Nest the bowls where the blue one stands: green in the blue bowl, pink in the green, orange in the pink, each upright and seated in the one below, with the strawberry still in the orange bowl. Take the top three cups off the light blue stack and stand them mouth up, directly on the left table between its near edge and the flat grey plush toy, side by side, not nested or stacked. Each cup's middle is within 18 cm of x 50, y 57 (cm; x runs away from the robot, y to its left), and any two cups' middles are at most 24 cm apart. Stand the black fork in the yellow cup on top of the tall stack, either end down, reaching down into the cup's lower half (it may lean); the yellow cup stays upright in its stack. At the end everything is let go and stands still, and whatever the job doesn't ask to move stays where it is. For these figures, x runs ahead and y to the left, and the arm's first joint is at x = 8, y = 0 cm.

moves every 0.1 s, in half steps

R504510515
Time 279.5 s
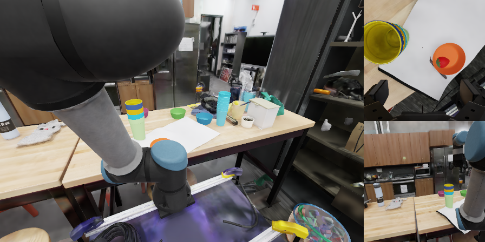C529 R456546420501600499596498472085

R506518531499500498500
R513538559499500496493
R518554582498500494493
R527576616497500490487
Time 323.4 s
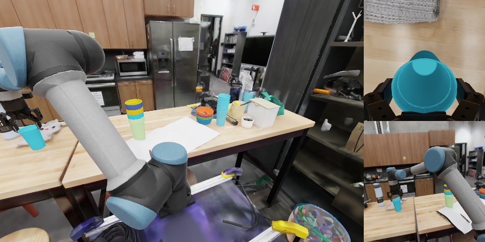C529 R314600405500600500590500543072

R496546495
R499532496
R499522496
R500516497
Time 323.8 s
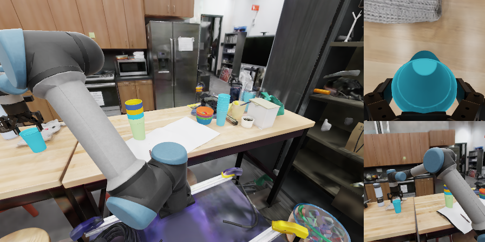C529 R314603405500600500590500543072

R500514497
R500512497
R500512497
R500508497
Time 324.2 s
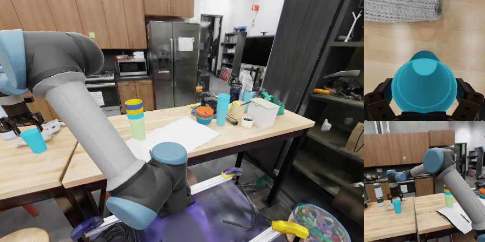C529 R314604405500600500590500543072

R500506497
hold
hold
hold
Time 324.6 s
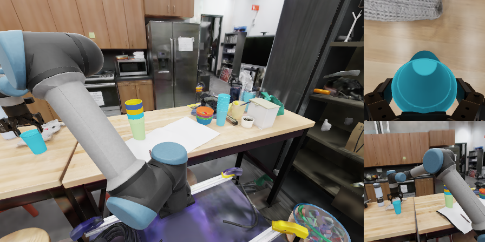C529 R314605405501600499590500543072

hold
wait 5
R498498501501500502514
R498498501501500502513
R498498501501500502513
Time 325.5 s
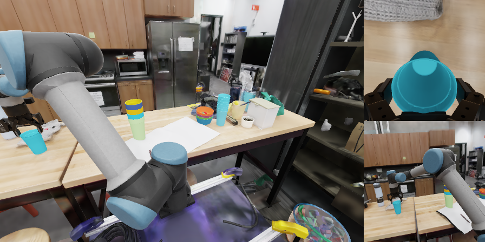C529 R314605405500600500590500543072

R500498500500500500513
R505480504500500500513
R511464504
R531442514
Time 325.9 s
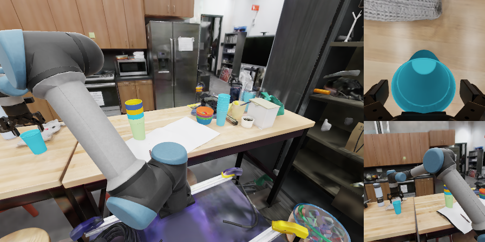C529 R314604405500600500590500543084

R550424525
R582408540500502500500
R612400552
R647408568500504500500
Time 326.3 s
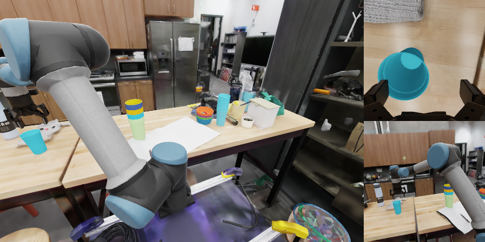C529 R323594409500600500591500542084

R674420580500506500500
R694436587500506500500
R705450591500508500500
R712458593500508500500
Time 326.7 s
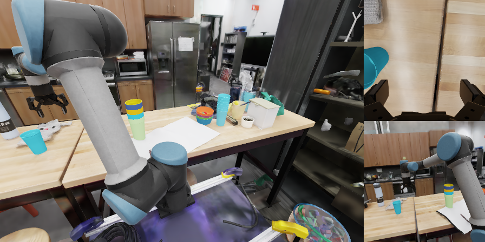C529 R344585419500600500592500540084

R713462595500506500500
R716464595500506500500
R716466595500506500500
R716466595500506500500
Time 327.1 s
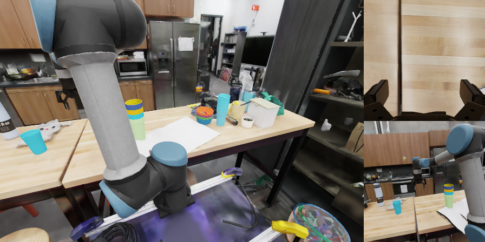C529 R370581431500600500593500537084

R716466595500506500500
R716468593500506500500
R720468590500508500500
R722470586500508500500
